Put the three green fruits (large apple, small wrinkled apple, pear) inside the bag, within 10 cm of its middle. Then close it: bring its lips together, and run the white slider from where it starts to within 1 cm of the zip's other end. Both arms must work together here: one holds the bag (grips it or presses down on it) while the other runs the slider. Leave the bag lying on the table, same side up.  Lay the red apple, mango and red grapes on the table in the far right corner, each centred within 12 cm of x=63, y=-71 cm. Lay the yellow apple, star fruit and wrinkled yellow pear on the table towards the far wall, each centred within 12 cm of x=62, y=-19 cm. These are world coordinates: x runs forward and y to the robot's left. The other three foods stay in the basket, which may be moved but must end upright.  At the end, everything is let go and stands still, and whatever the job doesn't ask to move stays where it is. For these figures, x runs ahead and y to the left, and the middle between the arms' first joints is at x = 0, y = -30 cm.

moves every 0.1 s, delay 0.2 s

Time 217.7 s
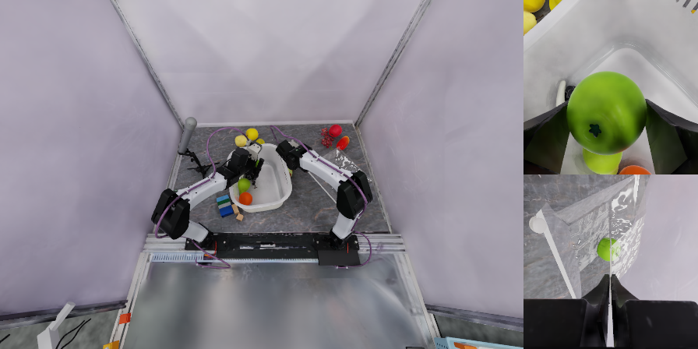C560 R560693379557562554556423531001 L486699385542555572584505447074

L506495499501500496490
L505497497501500497490
L504498497
L503498497
L501497498
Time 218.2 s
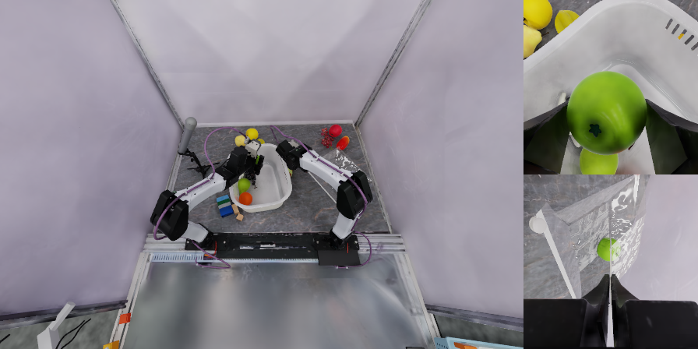C560 R560693379557562554556423531001 L487696386545549575585502448074

L500496500
L500497500
L500497500
hold
hold
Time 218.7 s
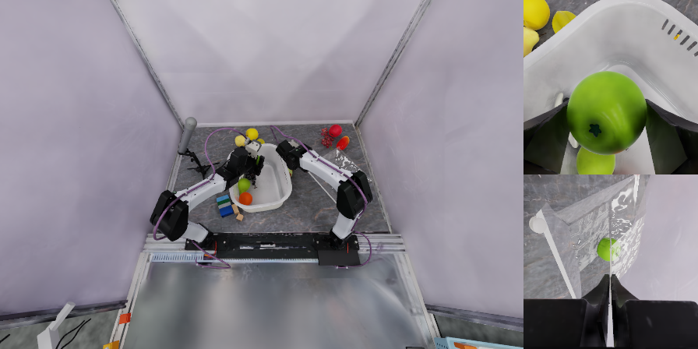C560 R560693379557562554556423531001 L488696386545548575585501448074

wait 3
L505494488505496499490
L510487476510491499490
L511486474511490498490
L507478475514487497490
L501476480516484496490
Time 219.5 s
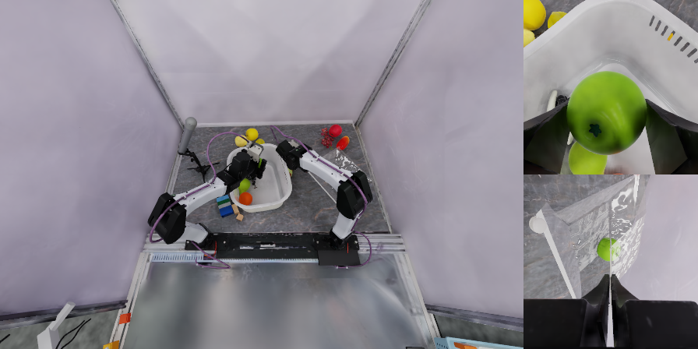C560 R560693379557562554556423531001 L492694379546545576585503447074

L497479480516483496490
L499477474516486496490
L496475474516486496490
L495474472517486497490
L493480482513487498490
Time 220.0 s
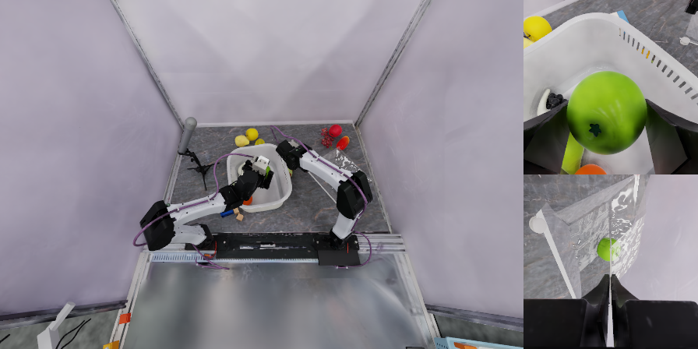C560 R560693379557562554556423531001 L498687366542528586588508454074

L492482481512488500490
L491483479511489501490
L493482470512491502490
L494486476510493502490
L500488481508493501490
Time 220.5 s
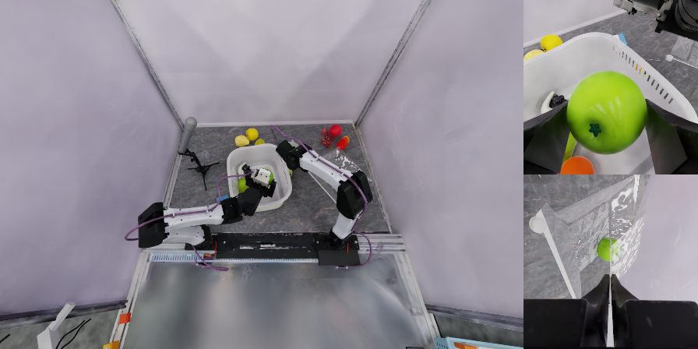C560 R560693379557562554556423531001 L500678354538512592591509461074

L507490482507494500490
L517491476507497499490
L516495480505498500490
L522495489504499499490
L528494496503500497490
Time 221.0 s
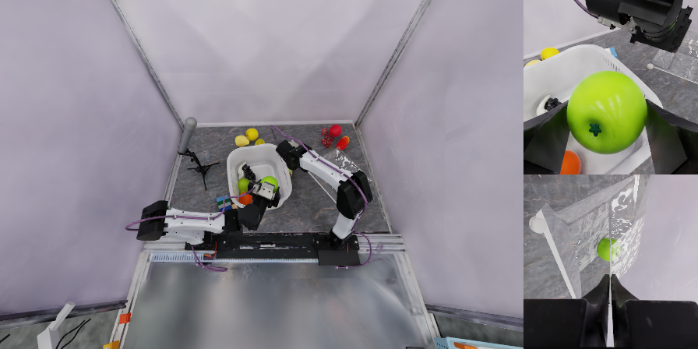C560 R560693379557562554556423531001 L505673341540502592591508461074

L541494495503503495490
L536494494503504496490
L539495495503506496490
L542495497503508496490
L552497497503510495490
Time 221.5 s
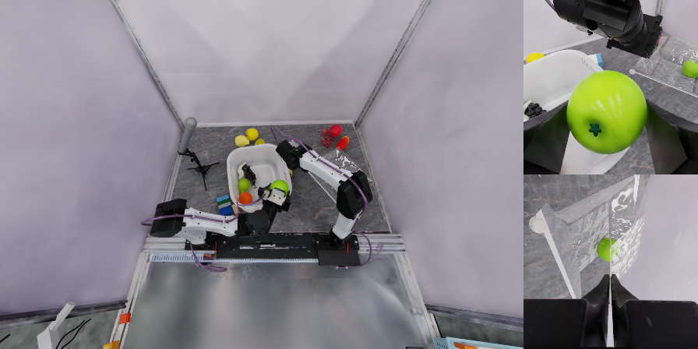C560 R560693379557562554556423531001 L515673338541497591591505459074

L544500497502509498490
L543505499502510500490
L543506500501510500490
L551509501501511500490
L543512501501509501490
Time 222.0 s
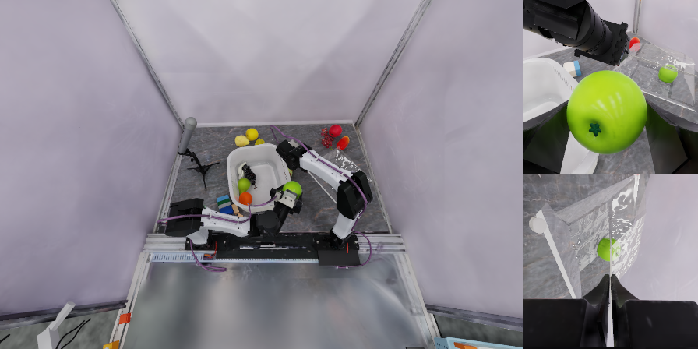C560 R560693379557562554556423531001 L528673337550493586587501450074

L541517504500509502490
L539519507498509502490
L545520509497510502490
L537519508498508502490
L536527508497509505490
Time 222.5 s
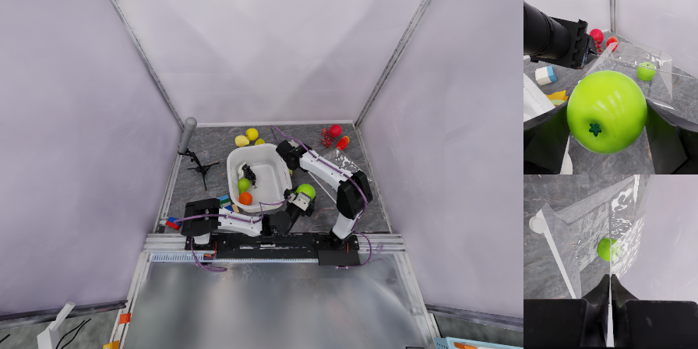C560 R560693379557562554556423531001 L543678335560494580580502440074

L536532509496509507490
L542535511495510507490
L534531511495507507490
L532536511495507508490
L532537512494507508490
